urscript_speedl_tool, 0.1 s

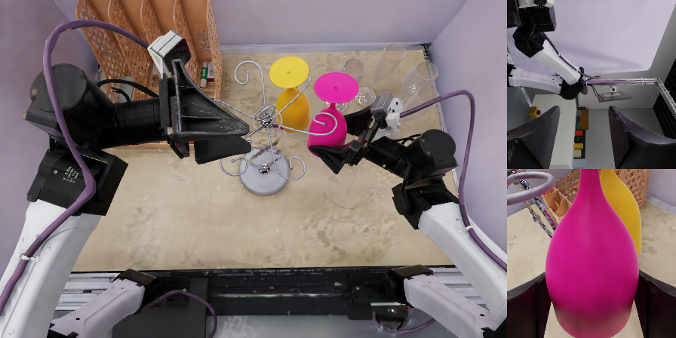R 147 556 259, -84 3 53, 53 15 83, 79. L -23 331 155, 99 -1 14, 0 -100 -2, 51. Camera 801, -1 95 31, 100 1 0

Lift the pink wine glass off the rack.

speedl(in_tool([0.060, 0.094, -0.076, 0.13, 0.05, -0.34]), a=5) # right
rq_move(148) # right
speedl(in_tool([0.010, 0.000, 0.004, 0.00, -0.04, -0.02]), a=5) # left
rq_move(124) # left
